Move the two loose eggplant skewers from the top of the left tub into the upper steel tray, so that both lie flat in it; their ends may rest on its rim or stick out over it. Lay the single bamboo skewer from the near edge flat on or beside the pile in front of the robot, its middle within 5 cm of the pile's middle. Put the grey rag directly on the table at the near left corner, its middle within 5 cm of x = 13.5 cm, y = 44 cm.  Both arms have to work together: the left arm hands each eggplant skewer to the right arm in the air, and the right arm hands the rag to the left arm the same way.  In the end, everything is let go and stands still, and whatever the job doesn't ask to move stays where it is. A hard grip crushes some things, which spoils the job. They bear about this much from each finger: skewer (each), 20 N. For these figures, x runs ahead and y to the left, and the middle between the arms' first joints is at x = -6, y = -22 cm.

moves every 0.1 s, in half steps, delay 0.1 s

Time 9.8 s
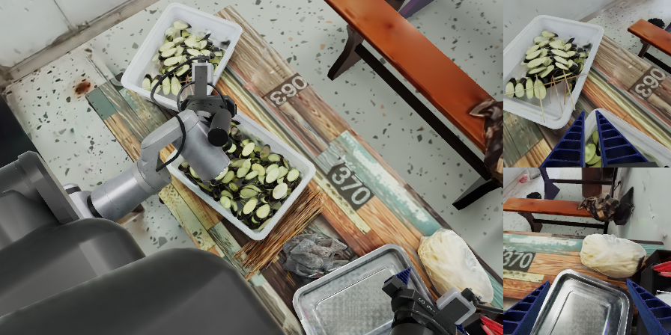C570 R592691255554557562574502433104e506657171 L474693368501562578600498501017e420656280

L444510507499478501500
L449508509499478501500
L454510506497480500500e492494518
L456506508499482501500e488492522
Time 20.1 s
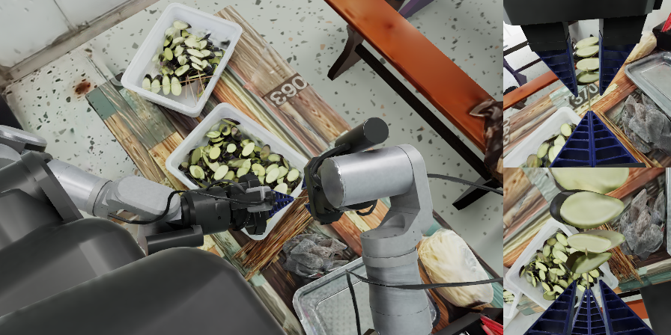C570 R527682299490598519516520403032e547626225 L522684299590537523516520403003e398639300

R509502498 L499484496
L500486497
L502492496
Re514480501 L500496497
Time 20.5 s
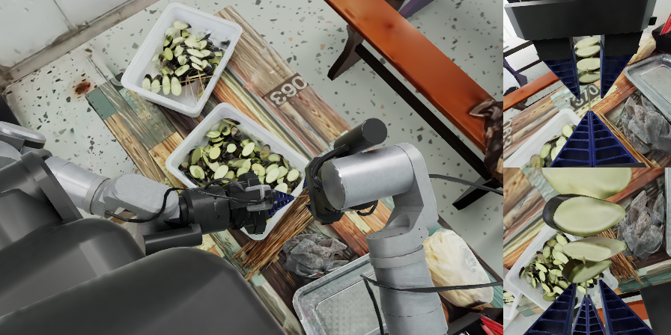C570 R528682299490598519516520403032e550622225 L522681299590536523516520403003e398638301

Re513482499
hold
hold
hold
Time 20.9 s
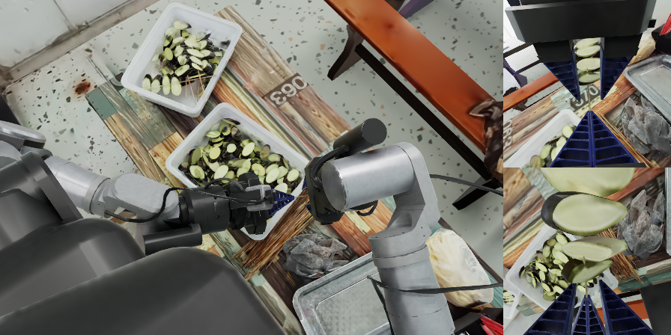C570 R528682299490598519516520403032e551621225 L522681298590536523516520403003e398638301

R500500500500500500472
R500500500500500500472
R500500500500500500485
R499500499
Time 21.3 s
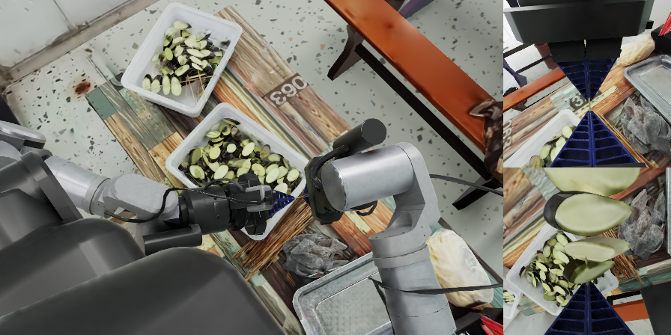C570 R528682299490598519516520403003e552620225 L522681298590536522516520403003e398638301

hold
hold
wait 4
R500500500500500500496 L500502500500500500514
L500500500500500500514
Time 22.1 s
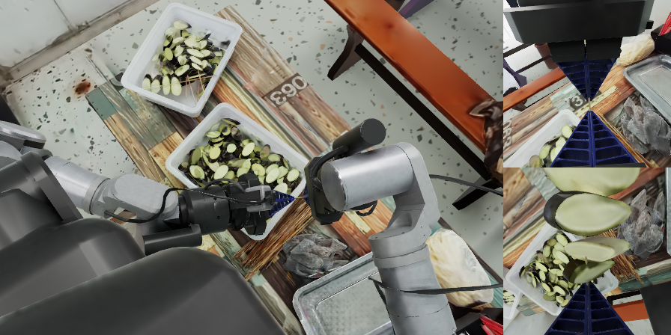C570 R528682299490598519516520403003e552620225 L522681298590536522516520403004e398638301

L500500500500500500510
R501500501500500500506
hold
hold
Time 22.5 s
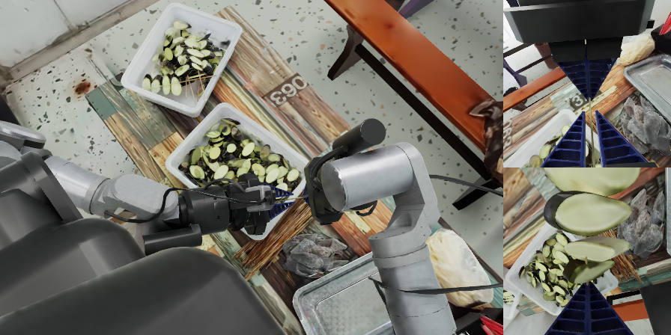C570 R528682299490598518516520403002e552620225 L522681298590536522516520403016e398638301

hold
L476486495
L452472489
L443476511496486498500
Re511484501 L443488535493474498500
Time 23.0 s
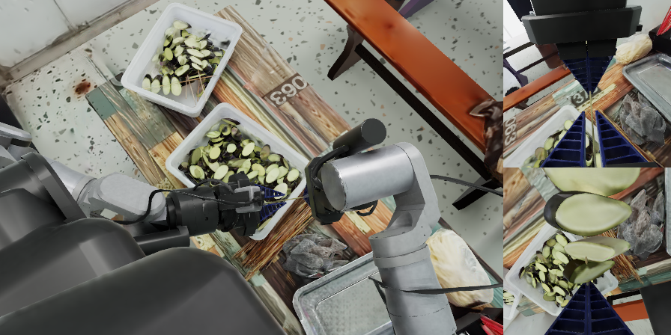C570 R528682299490598518516520403003e552620225 L516678298590536524517520404016e393634299

Re513482499 L462498529494480500500
R504500499 L473504535493476501500
L470510554492468500500
L466514563492462500500
